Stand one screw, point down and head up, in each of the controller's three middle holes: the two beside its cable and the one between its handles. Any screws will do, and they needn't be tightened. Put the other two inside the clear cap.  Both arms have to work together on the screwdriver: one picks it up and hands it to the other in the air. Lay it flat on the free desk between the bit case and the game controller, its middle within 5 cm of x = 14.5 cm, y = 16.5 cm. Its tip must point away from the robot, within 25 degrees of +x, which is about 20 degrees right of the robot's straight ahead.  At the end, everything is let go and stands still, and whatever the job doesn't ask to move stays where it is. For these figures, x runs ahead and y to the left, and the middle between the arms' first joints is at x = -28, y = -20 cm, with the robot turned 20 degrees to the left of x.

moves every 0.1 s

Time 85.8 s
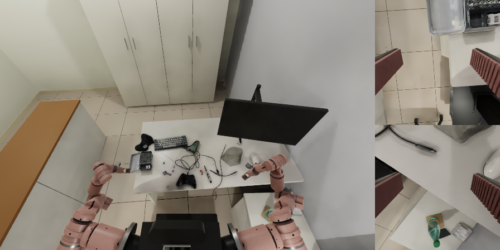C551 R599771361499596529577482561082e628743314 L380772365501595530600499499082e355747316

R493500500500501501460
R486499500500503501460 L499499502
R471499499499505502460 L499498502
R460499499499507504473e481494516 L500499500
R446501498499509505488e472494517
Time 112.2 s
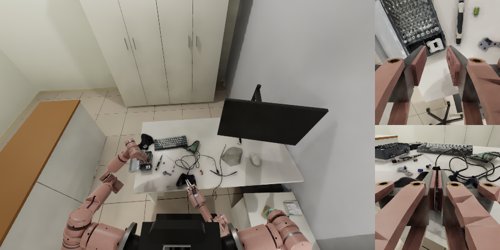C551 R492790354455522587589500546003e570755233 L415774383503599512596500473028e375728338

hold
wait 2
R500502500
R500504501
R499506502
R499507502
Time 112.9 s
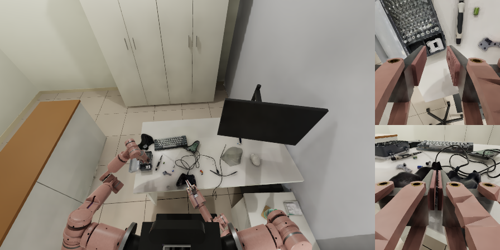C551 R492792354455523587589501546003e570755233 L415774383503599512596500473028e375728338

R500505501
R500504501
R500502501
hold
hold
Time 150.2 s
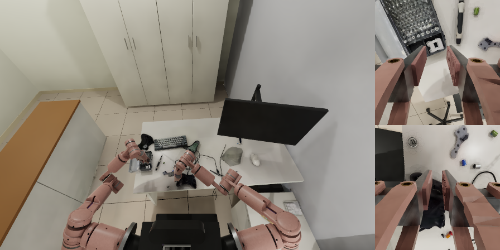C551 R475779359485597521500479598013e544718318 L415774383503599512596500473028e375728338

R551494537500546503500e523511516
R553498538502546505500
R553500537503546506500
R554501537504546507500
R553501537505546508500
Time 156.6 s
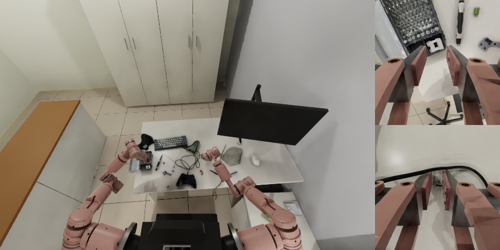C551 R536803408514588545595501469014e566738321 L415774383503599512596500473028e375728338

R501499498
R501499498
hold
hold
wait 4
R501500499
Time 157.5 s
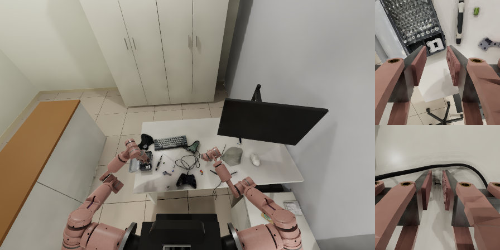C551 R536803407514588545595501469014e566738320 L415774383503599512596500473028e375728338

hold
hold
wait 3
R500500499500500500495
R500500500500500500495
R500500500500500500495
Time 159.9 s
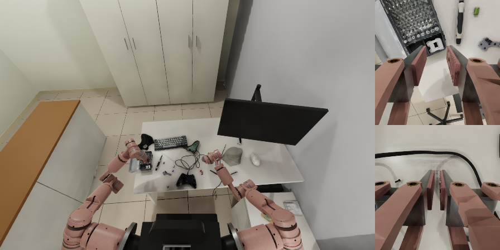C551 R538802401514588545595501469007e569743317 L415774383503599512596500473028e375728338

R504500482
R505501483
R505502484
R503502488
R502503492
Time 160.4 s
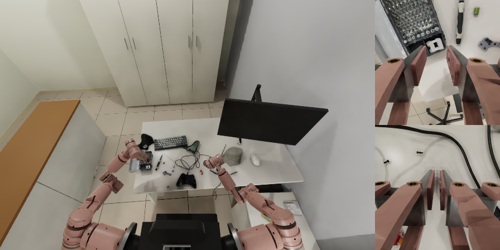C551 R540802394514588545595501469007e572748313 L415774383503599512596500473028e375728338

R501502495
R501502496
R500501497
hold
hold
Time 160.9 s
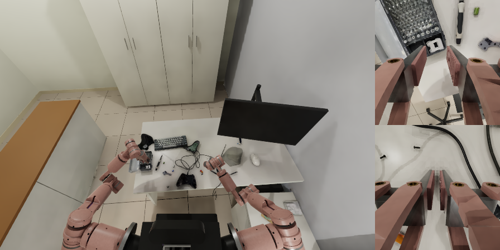C551 R540803392514588545595501469007e573749312 L415774383503599512596500473028e375728338

hold
R500495500
R500491500
R500486501499497500500
R500484502497494499500
R501488505495486498500
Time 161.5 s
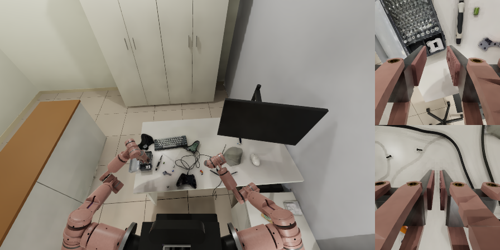C551 R540798391512590543597498477007e575747315 L415774383503599512596500473028e375728338

R501494506493478498500
R503498509492468498500
R503499511491459498500
R505499513493454499500
R505499514495452501500
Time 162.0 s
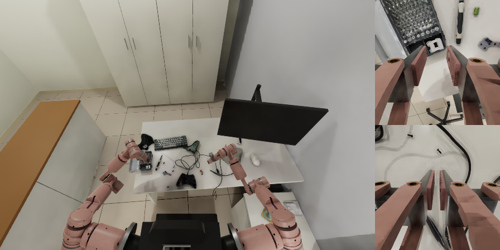C551 R540798396487595528586497550007e588741325 L415774383503599512596500473028e375728338

R505499512498457502500
R504498511500461504500
R503499508501470504500
R503499507501479504500
R500500505501488502500
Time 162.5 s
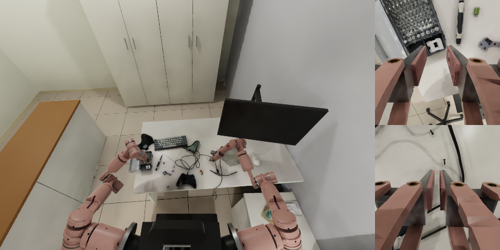C551 R542798400468594514544501590007e595733331 L415774383503599512596500473028e375728338

R498499505501496501500
R495501504
R493503504
R492504504
R494506503
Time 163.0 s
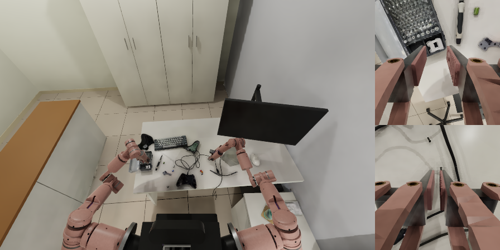C551 R539799402467593514541501591007e593731332 L415774383503599512596500473028e375728338

R495505502
R496504501
R498501501
hold
hold
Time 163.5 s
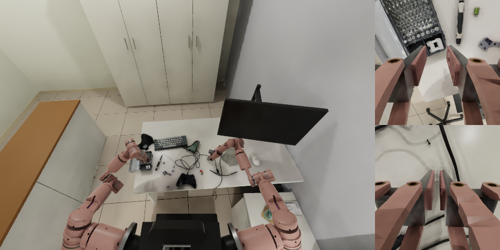C551 R538800403467593514541501591007e592730332 L415774383503599512596500473028e375728338

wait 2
R498502501500500500505
R496504503500500500505
R494505504
R492506505
R494505504
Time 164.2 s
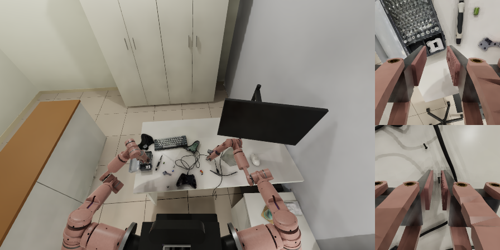C551 R536803405467593514541501591010e588729333 L415774383503599512596500473028e375728338

R496503502
R498501501
hold
hold
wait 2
R499501500
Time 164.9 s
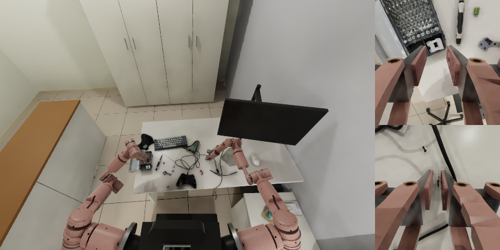C551 R535803405467593514541501591010e587728334 L415774383503599512596500473028e375728338

hold
R499501501
hold
hold
hold
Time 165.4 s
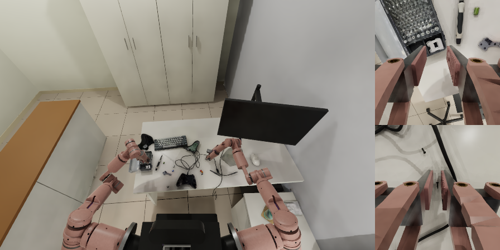C551 R534803406467593515541501591010e587727334 L415774383503599512596500473028e375728338

hold
R500500500500500500495
R500500500500500500495
R500500500500500500495
hold
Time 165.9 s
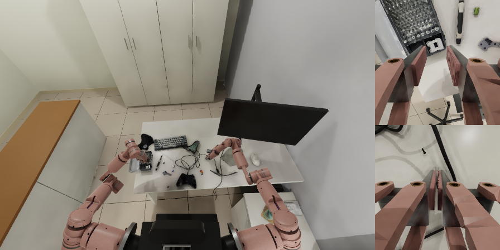C551 R534803406467593515541501591002e587728334 L415774383503599512596500473028e375728338

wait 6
R500499499
R500498498
R501498495
R502499490
R504500486
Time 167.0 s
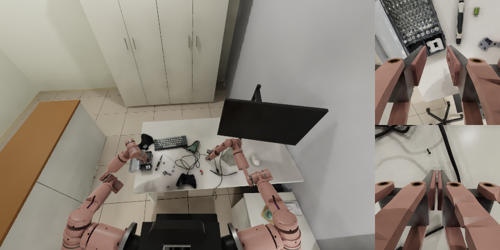C551 R534802404467593515541500591002e589730332 L415774383503599512596500473028e375728338

R504501483
R504501482
R505501482
R504502486
R503503489
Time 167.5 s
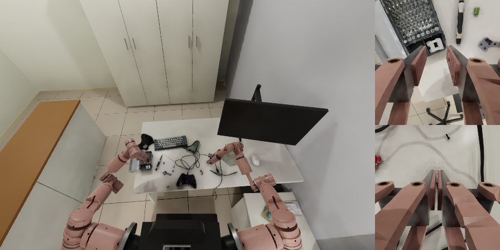C551 R536802395467593515541500591002e595737328 L415774383503599512596500473028e375728338

R502502491
R502503493
R501503495
R500502496
R500501497
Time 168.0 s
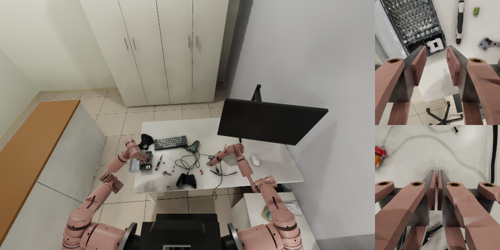C551 R536803393467593515541500591002e597739326 L415774383503599512596500473028e375728338

hold
hold
hold
R500500500500500500511
R500500500500500500511
R500500499500500500508
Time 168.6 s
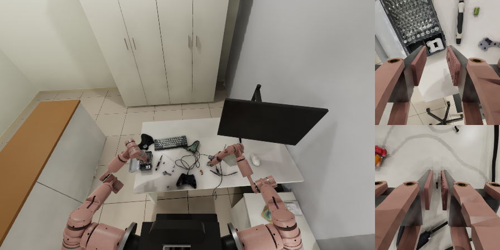C551 R536803393467593515541500591010e597740326 L415774383503599512596500473028e375728338

hold
hold
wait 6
R500498500
R500496500
R501494501499500498500
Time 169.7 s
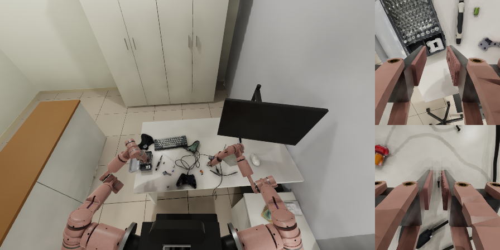C551 R537803392467593515541500591011e597740326 L415774383503599512596500473028e375728338

R501493501498499496500
R501495502497498492500
R501498500496498489500
R499497501496498489500
R499497501495498489500
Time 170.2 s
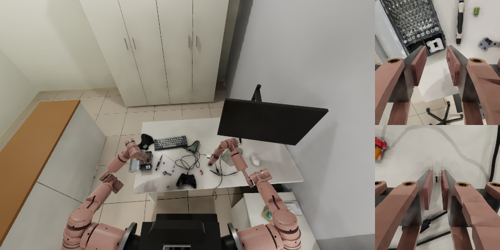C551 R538802392483598506539501592011e587729332 L415774383503599512596500473028e375728338

R499498500495498489500
R499498501496498490500
R497499501498498493500
R496500501499499496500
R497502501
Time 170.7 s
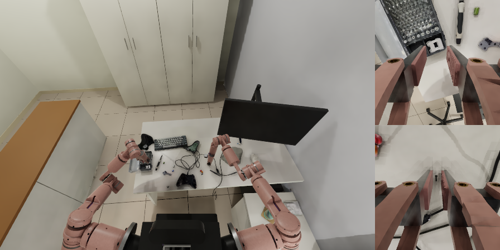C551 R538802392497600500537501593011e574716336 L415774383503599512596500473028e375728338

R497501500
hold
hold
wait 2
R500502500
R500503500
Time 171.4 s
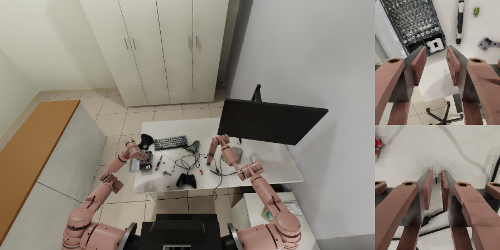C551 R538803392497600500537501593011e573715336 L415774383503599512596500473028e375728338

R499504499
R498506499
R499505499
R499503499
R499502499
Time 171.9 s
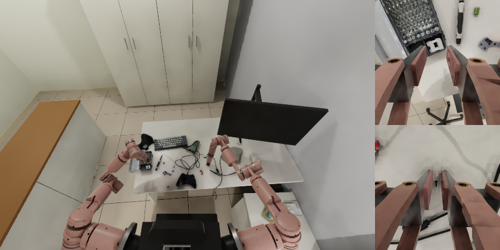C551 R537804392497600501537500593011e572716336 L415774383503599512596500473028e375728338

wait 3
R501500500
R502500500
R502501499
R502501499
hold
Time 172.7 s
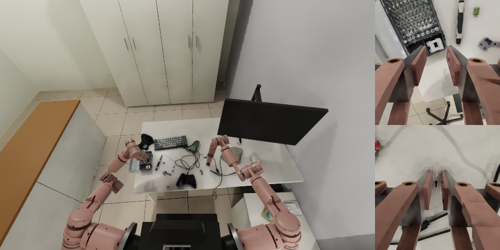C551 R537804392497600502536500593011e573717336 L415774383503599512596500473028e375728338

hold
hold
hold
hold
R501500499
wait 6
R500500499500500500495
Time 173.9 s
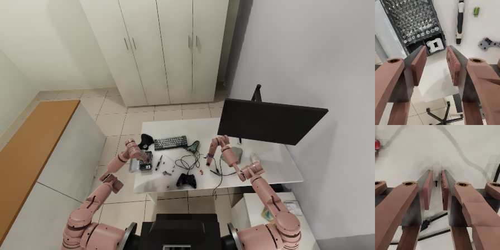C551 R537804392497600502536500593011e573717336 L415774383503599512596500473028e375728338

R500500499500500500495
R500500500500500500495
R500500500500500500495
hold
hold
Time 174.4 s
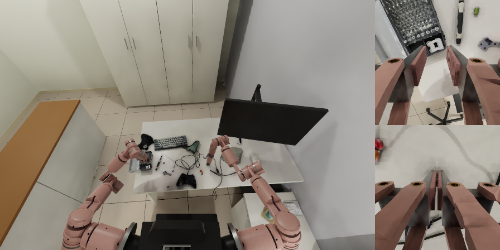C551 R536804391496600501536500593002e573717336 L415774383503599512596500473028e375728338

hold
hold
R500500500500500500509
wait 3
R500497500
R500494500
R501491500
R500488500
R500490501
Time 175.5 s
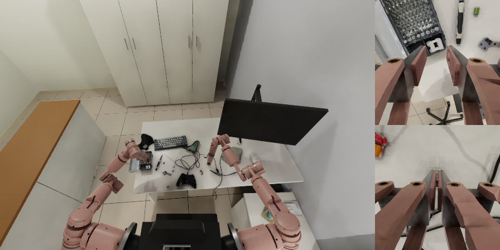C551 R538801391497600501536500593002e574717336 L415774383503599512596500473028e375728338

R500492501
R500496500
hold
hold
hold
R499496500500495500500
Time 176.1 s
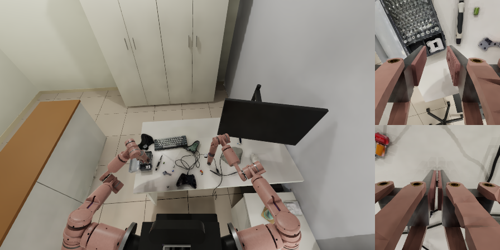C551 R538800391497600501536500593002e575717336 L415774383503599512596500473028e375728338

R499492500500489500500
R498485498501479500500
R497480497501471500500
R496475497501466499500
R495471496501462499500
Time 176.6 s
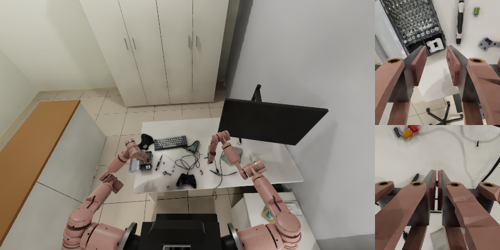C551 R537792389498600500492500600002e576714337 L415774383503599512596500473028e375728338

R493473495504461501500
R492477493505462502500
R492485492508466503500
R490490491511470504500
R492497490512480505500
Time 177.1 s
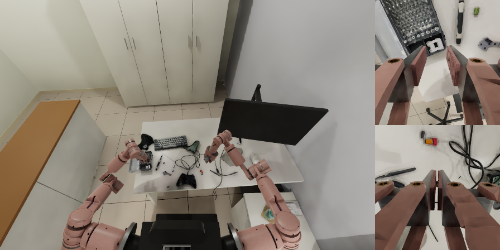C551 R531779386490599510431486571002e585718337 L415774383503599512596500473028e375728338

R491500491512489506500
R492502490511494507500
R491501490510498507500
R491501490510500507500
R490501489510500508500
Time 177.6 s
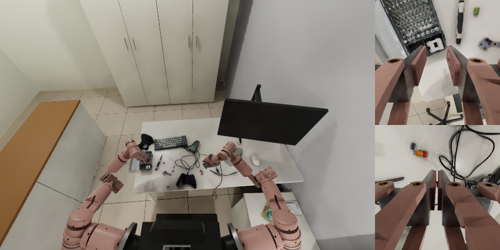C551 R525779380475592531428461558002e598731331 L415774383503599512596500473028e375728338

R491501489510500508500
R491501489510500508500
R491501489510500508500e514524479
R491501489510500507500e513523478
R490501489510500508500
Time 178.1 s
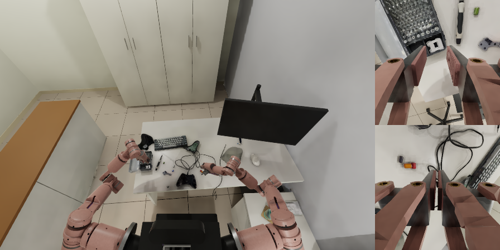C551 R519779376462579548436440548002e606743321 L415774383503599512596500473028e375728338

R490501489510500508500
R491502489510500508500
R490501488510500508500
R491502488510500507500
R490501488510500507500
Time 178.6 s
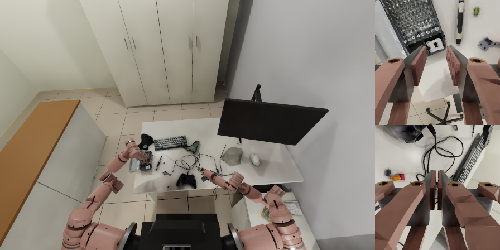C551 R514778371453563562445424535002e612752308 L415774383503599512596500473028e375728338

R491501488509500508500
R490501488509500508500
R491502488510500508500
R490502487509500508500
R491503487505503513500
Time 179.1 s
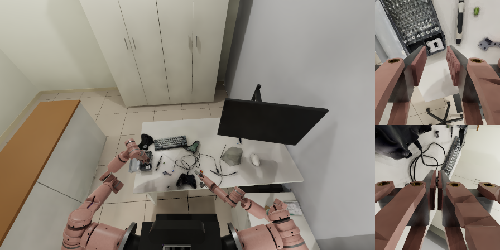C551 R508777365444539573462410519002e615760287 L415774383503599512596500473028e375728338

R490502488501505518500
R491503488494508524500
R491502489488510530500
R492503489482510531500
R492503489479509531500
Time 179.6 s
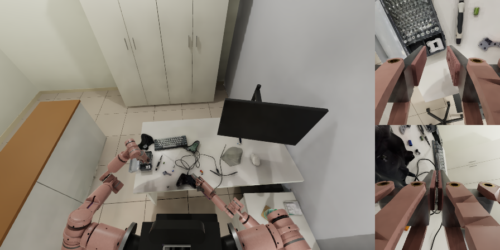C551 R502777360440523577515409538003e608765261 L415774383503599512596500473028e375728338

R491504489478509531500
R491507489476509530500
R492511491476509529500
R492514492476509529500
R494518493476509529500
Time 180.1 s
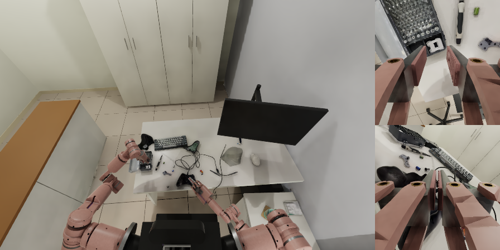C551 R497782355440522577565456563003e598765248 L415774383503599512596500473028e375728338

R495519494477509529500
R496517497481507524500
R497513499485505518500
R496508504491503510500
R495505509496501504500
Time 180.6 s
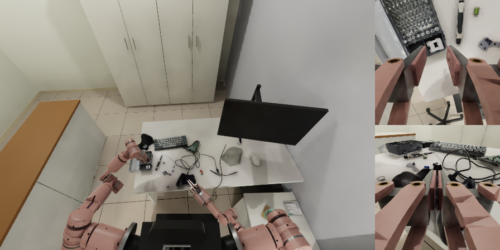C551 R495790354440523577579499561003e594764246 L415774383503599512596500473028e375728338

R495502509
R497501507
R498500503
hold
hold
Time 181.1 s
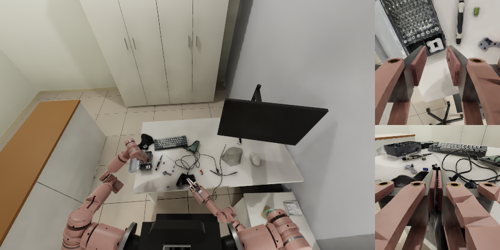C551 R494790356440523577579500561003e593765248 L415774383503599512596500473028e375728338

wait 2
R498501505
R496503510
R492503517
R490504522
R491503520
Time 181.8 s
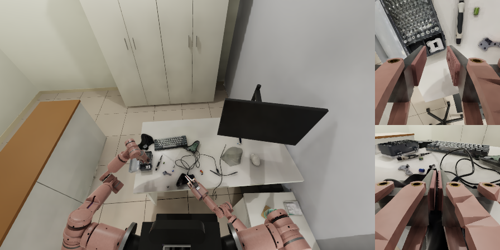C551 R491792364440523577579500561003e590766255 L415774383503599512596500473028e375728338

R493503516
R495502510
R497500505
R499500502
hold
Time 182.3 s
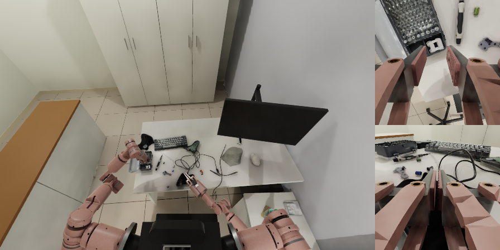C551 R489792368440523577579500561003e588767260 L415774383503599512596500473028e375728338

hold
hold
R500500500500500500514
R500500500500500500507
hold
hold
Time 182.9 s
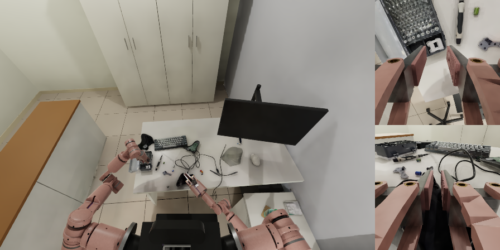C551 R489792368440523577579500561010e588767260 L415774383503599512596500473028e375728338

hold
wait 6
R501495499
R501490498
R504481499500500499500
R508474500499499497500
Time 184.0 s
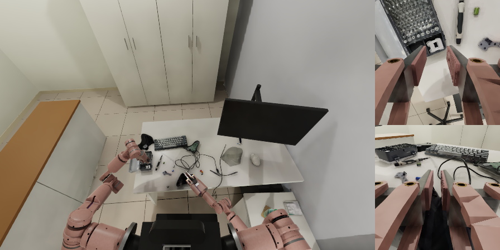C551 R490786368440524576579499562010e588767260 L415774383503599512596500473028e375728338

R516472507496498493500
R522474514494496490500
R528481523492493486500
R533489531490491482500
R537491537489489480500
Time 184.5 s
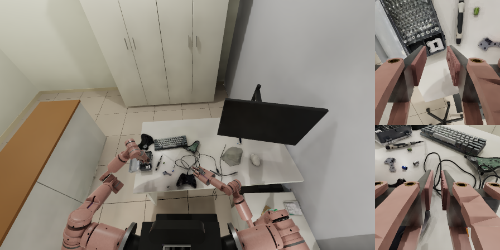C551 R505780377441553561569492572010e591765281 L415774383503599512596500473028e375728338

R539493539488487480500
R540496541488485481500
R539498541487484482500
R535505537487485485500
R530511534488487488500
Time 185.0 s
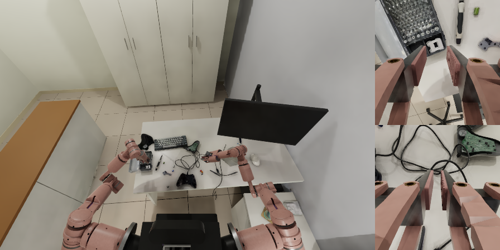C551 R525783396451583528542494591010e595744322 L415774383503599512596500473028e375728338

R522520525490490492500
R514523519493492494500
R507524511496495496500
R501523505
R498518502
